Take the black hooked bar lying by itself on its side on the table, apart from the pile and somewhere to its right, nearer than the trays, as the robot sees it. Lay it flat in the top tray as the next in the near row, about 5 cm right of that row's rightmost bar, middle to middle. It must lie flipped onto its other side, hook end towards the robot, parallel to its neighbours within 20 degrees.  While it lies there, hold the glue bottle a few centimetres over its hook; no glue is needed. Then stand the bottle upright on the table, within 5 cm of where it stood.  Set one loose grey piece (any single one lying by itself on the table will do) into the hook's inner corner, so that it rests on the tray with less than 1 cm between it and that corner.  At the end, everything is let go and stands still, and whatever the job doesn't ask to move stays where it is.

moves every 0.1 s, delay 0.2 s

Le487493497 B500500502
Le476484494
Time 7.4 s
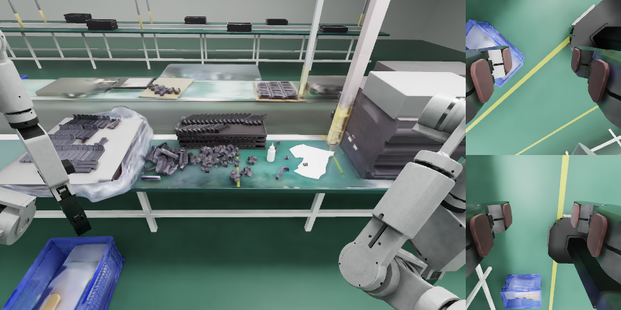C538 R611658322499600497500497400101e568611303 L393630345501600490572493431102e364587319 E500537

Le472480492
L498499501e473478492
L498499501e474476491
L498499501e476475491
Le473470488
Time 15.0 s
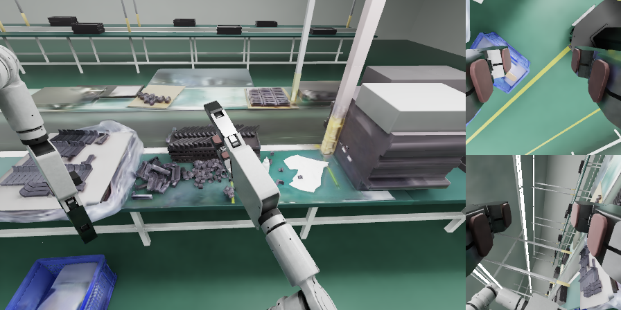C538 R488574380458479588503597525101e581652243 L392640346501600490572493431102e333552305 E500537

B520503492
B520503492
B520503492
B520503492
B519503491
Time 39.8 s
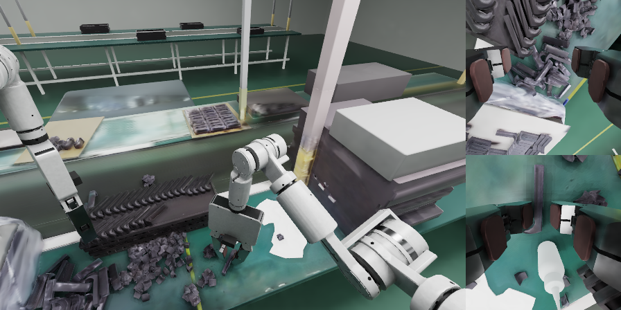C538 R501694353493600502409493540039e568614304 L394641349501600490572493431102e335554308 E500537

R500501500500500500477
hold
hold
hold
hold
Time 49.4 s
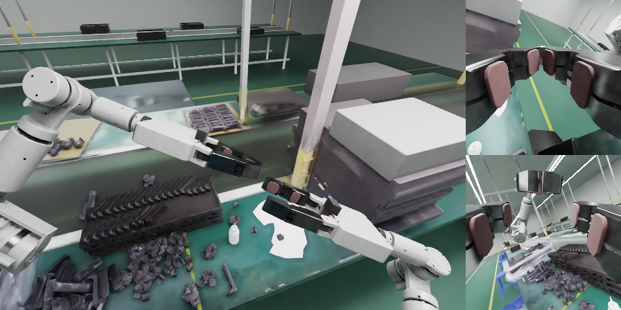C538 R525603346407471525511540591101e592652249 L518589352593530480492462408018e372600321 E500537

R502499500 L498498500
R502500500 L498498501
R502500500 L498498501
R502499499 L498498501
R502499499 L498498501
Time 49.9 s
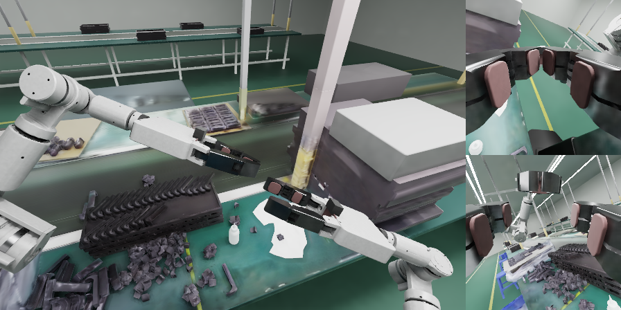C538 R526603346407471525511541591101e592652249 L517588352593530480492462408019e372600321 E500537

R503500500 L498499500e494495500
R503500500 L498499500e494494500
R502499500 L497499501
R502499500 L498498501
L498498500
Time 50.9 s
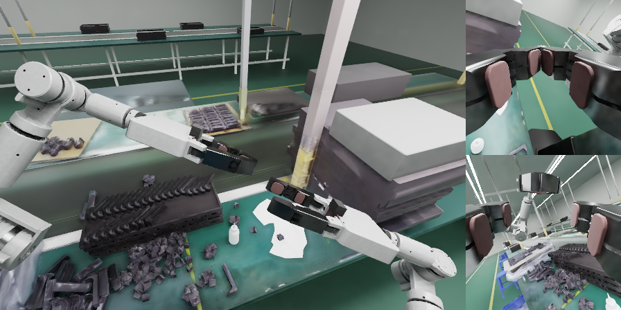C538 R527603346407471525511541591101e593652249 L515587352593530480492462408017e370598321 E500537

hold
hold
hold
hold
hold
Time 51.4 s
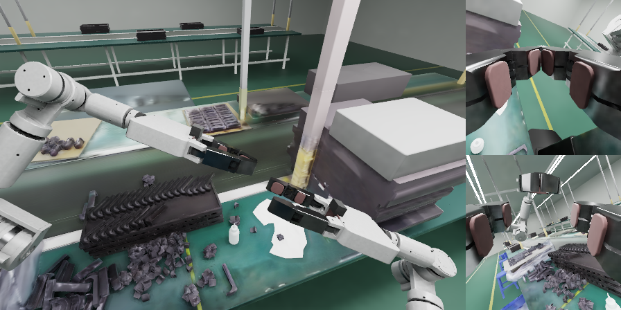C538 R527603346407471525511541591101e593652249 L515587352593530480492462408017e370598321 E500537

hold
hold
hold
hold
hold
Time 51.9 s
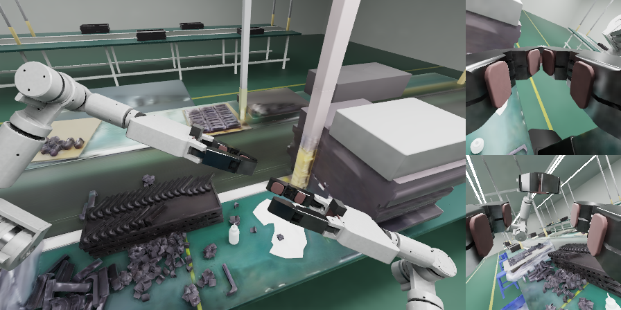C538 R527603346407471525511541591101e593652249 L515587352593530480492462408017e370598321 E500537

hold
hold
hold
hold
hold
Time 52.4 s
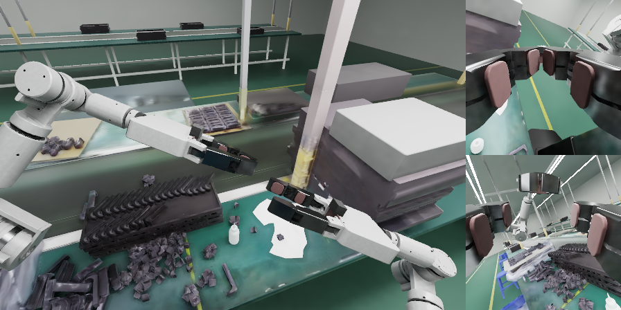C538 R527603346408471525511541591101e593652249 L515587352593530480492462408018e370598321 E500537

hold
hold
hold
hold
hold
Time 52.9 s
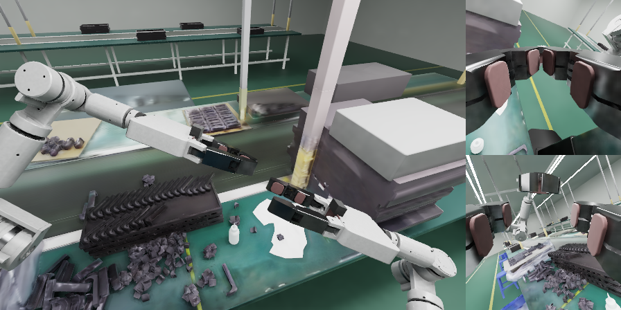C538 R527603346408471525511541591101e593652249 L515587352593530480492462408019e370598321 E500537

hold
hold
hold
hold
hold
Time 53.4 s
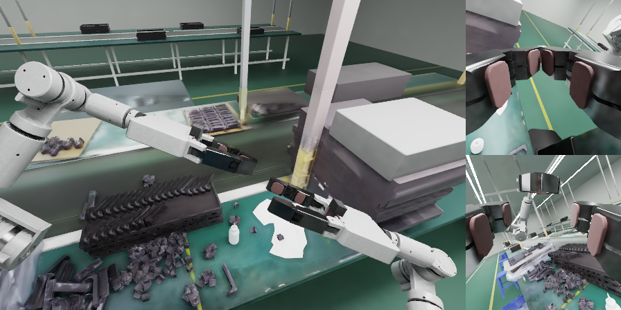C538 R527603346408471525511541591101e593652249 L515587352593530480492462408018e370598321 E500537

hold
hold
hold
hold
hold
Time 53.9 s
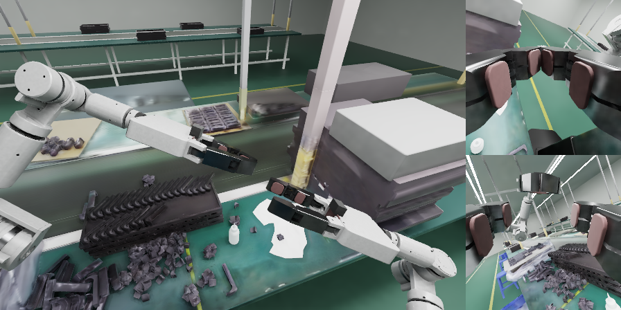C538 R527603346408471525511541591101e593652249 L515587352593530480492462408017e370598321 E500537

hold
hold
hold
hold
hold
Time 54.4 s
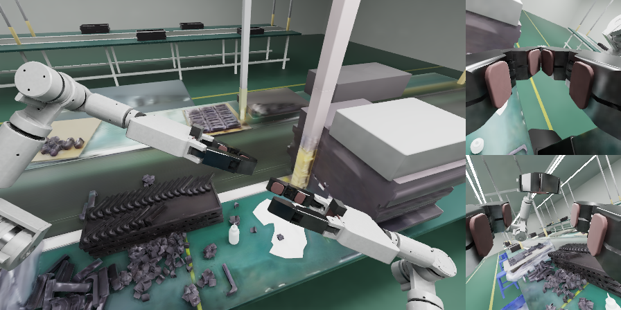C538 R527603346408471525511541591101e593652249 L515587352593530480492462408017e370598321 E500537

hold
hold
hold
hold
hold
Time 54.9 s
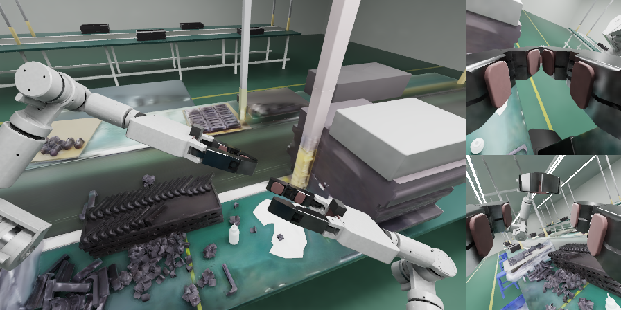C538 R527603346408471525511541591101e593652249 L515587352593530480492462408017e370598321 E500537

hold
hold
hold
hold
hold
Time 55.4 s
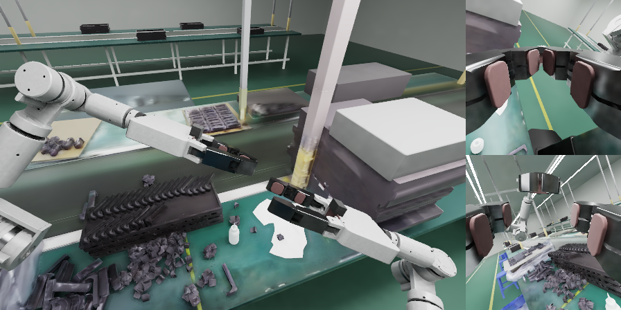C538 R527603346408471525511541591101e593652249 L515587352593530480492462408019e370598321 E500537

hold
hold
hold
hold
hold
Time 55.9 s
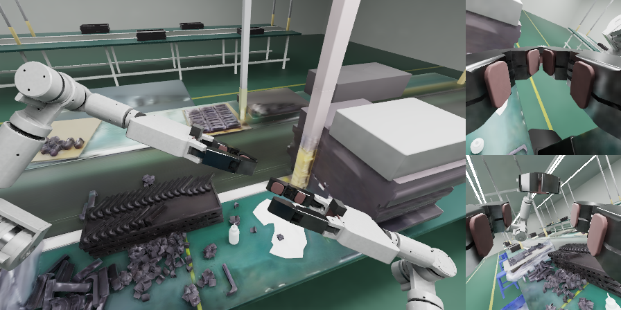C538 R527603346408471525511541591101e593652249 L515587352593530480492462408019e370598321 E500537

hold
hold
hold
hold
hold
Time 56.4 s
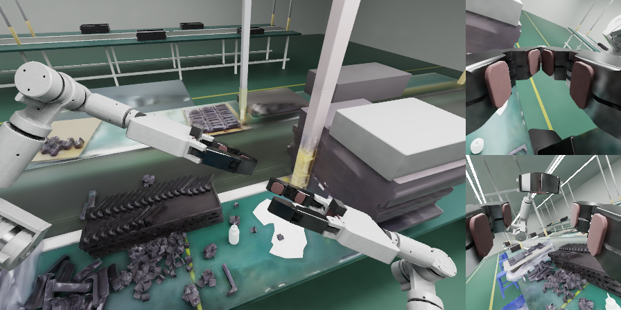C538 R527603346408471525511541591101e593652249 L515587352593530480492462408018e370598321 E500537

hold
hold
hold
hold
hold
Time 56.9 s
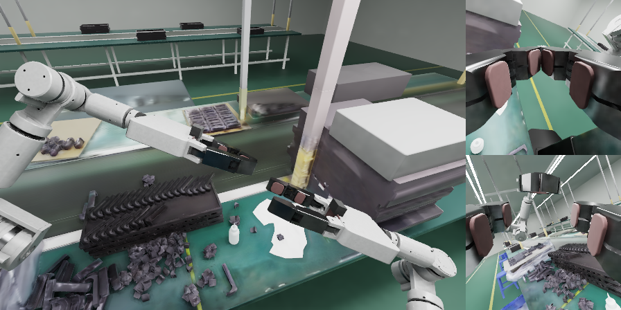C538 R527603346408471525511541591101e593652249 L515587352593530480492462408017e370598321 E500537

hold
hold
hold
hold
hold
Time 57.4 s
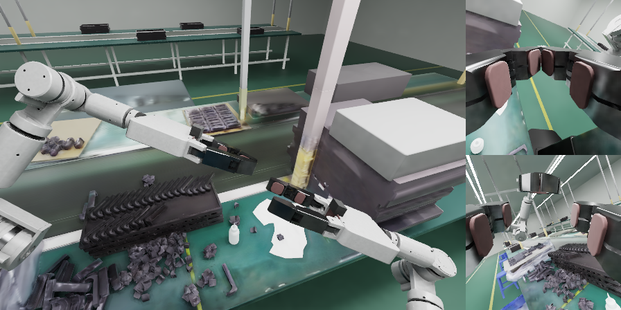C538 R527603346408471525511541591101e593652249 L515587352593530480492462408017e370598321 E500537

hold
hold
hold
hold
hold
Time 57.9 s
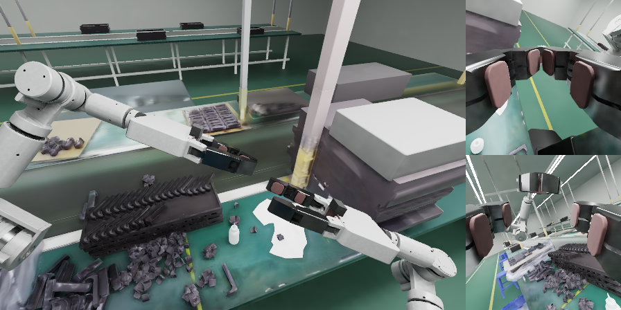C538 R527603346408471525511541591101e593652249 L515587352593530480492462408017e370598321 E500537

hold
hold
hold
hold
hold
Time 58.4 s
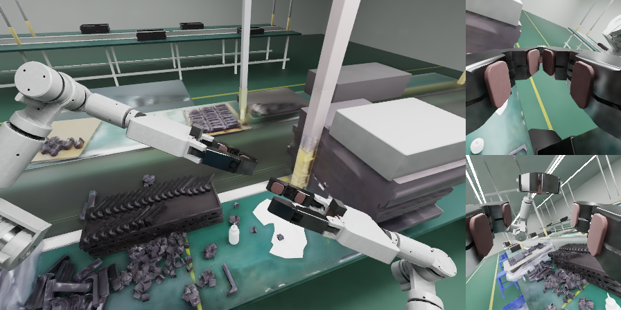C538 R527603346408471525511541591101e593652249 L515587352593530480492462408018e370598321 E500537

hold
hold
hold
hold
hold
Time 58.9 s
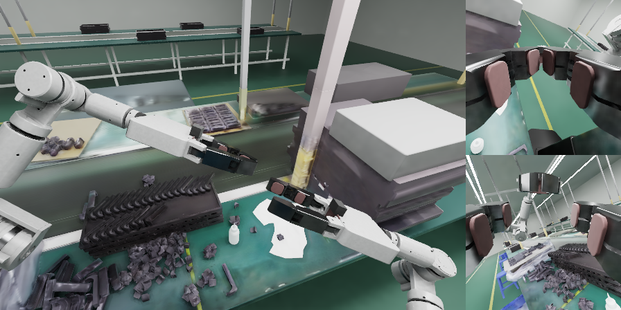C538 R527603346408471525511541591101e593652249 L515587352593530480492462408019e370598321 E500537

L500500500500500500540
L500500500500500500540
L500499500500500500540
L500499500501500500540
L500500500500500500526
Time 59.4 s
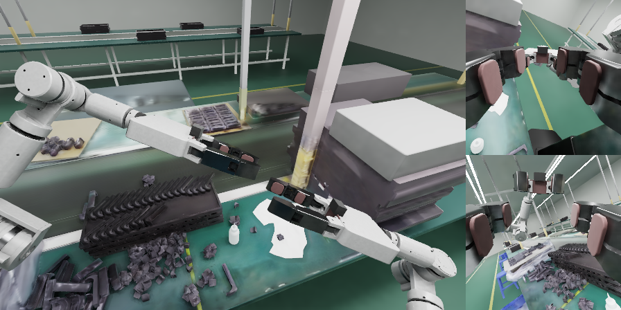C538 R527603346408471525511541591101e593652249 L515587352593530480492462408067e370598321 E500537

L500500500500500500508
hold
hold
hold
L498499501e500499500
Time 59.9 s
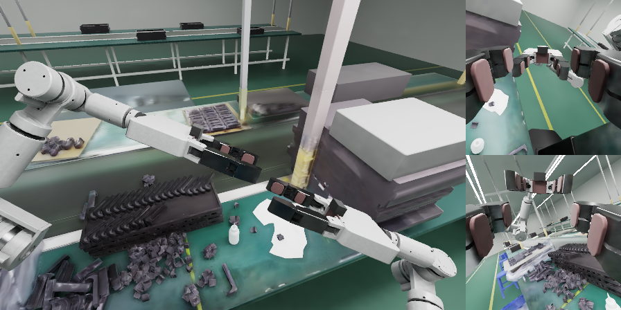C538 R527603346408471525511541591101e593652249 L515587352593530480492462408100e370598321 E500537

L495499503503501499500e501502499
L490498505507502498500e502505498
L484497507510503496500e502509496
L479498509513503495500e503512495
L475500510514503494500e504514493
L472500509516504494500e505515493
L469502508517505493500e506515493
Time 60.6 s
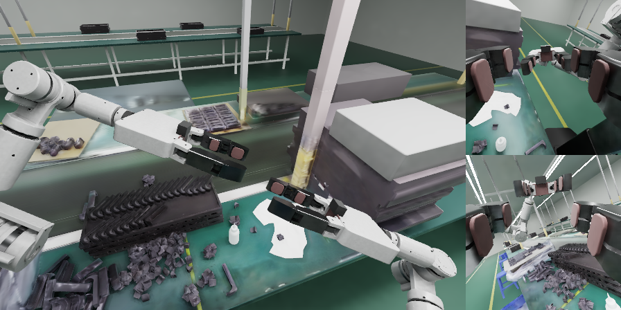C538 R527603346408471525511541591101e593652249 L507586356594528481486480403100e370602319 E500537

L467504507518505492500e506517491
L466507506518504492500e506518490
L466508503518503492500e507518489
L466510501518503492500e507518489
L468511498517503492500e507516490
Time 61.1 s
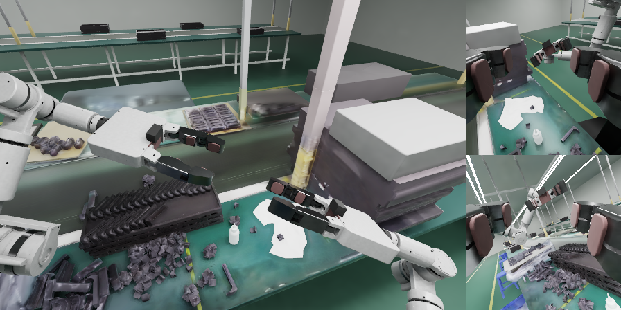C538 R527603346408471525511541591101e593652249 L489589359596521481477517404100e373610315 E500537

L470512496516503492500e507515490
L473512495515503493500e507513491
L478511495512502493500e506511492
L482509495510501494500e505510492
L487507496507500496500e504507494
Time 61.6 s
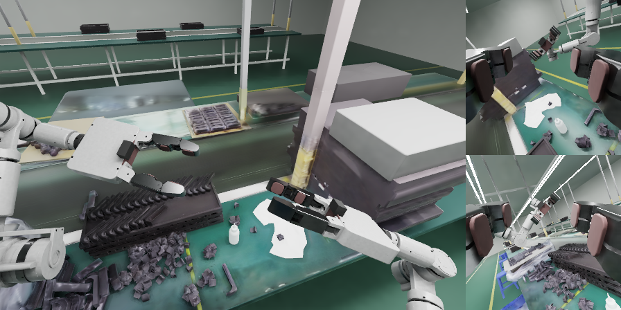C538 R527603346408471525511541591101e593652249 L473595358597513480476549416100e377618310 E500537

L493504498504500498500e502503497
L497501499e501500500
hold
hold
hold
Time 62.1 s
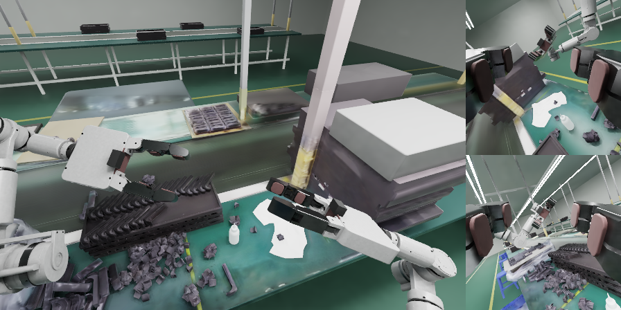C538 R527603346408471525511541591101e593652249 L469598356598510480478557421100e378621308 E500537

hold
R494500497500499499500e500499502
R477501490502495496500e498498509
R454502480504489492500e495496519
R436505470507484488500e493494528
R425512459510481484500e491491534
R422521449512479480500e488488538
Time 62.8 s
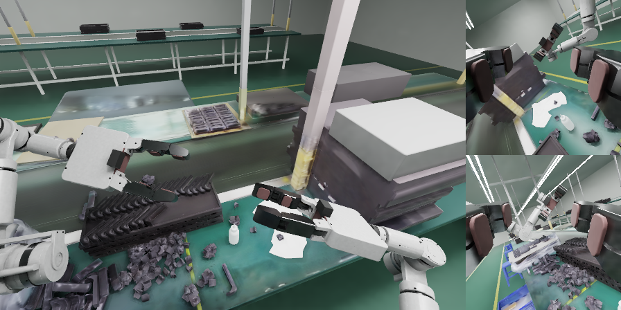C538 R514605340403479513505537593101e592651254 L469598356598510480478557421100e378621308 E500537

R426533443515478475500e487485542
R436547442518478472500e487481545
R453561449520480469500e488478545
R472571461522482467500e488474546
R492576478525484466500e489471546
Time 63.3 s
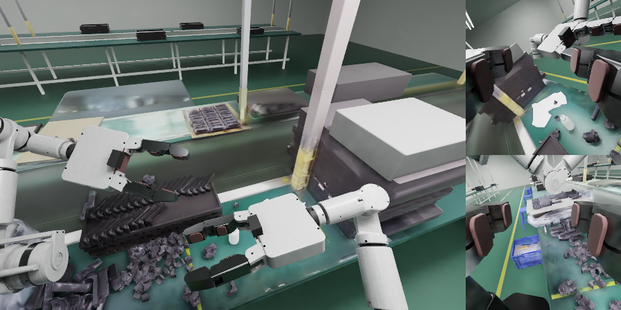C538 R477624313406525475479518596101e587644275 L469598356598510480478557421100e378621308 E500537

R510576498526487465500e490468543
R525569518527490466500e490467540
R535557534526493469500e492468535
R541542545525496472500e494469530
R541528549523498476500e495472525
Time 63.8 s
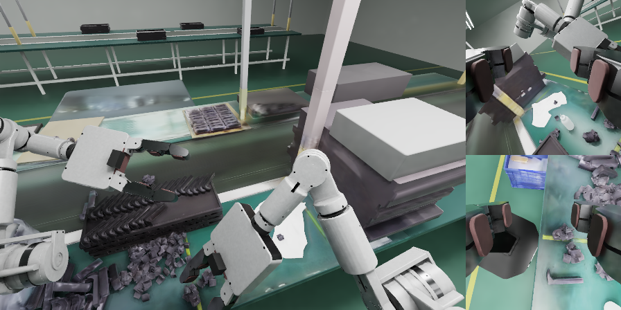C538 R480664310449584482460496592101e582629296 L469598356598510480478557421100e378621308 E500537

R536516545519499481500e497476520
R528507536514499487500e498482514
R516502522509500492500e499489508
R506500509504500497500e498495503
R501499502
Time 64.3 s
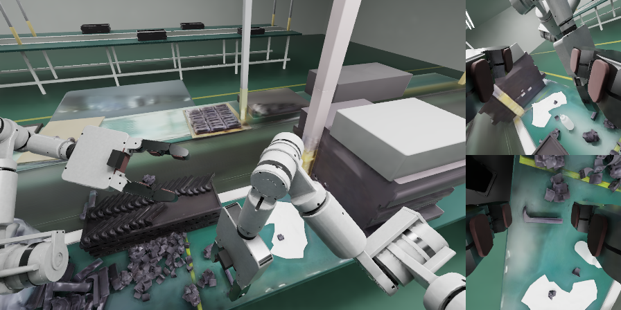C538 R498676330483598511454482587101e580617307 L469598356598510480478557421100e378621308 E500537

hold
hold
hold
R500503495497499497460
R500507490495499495460
R498507488495498494481
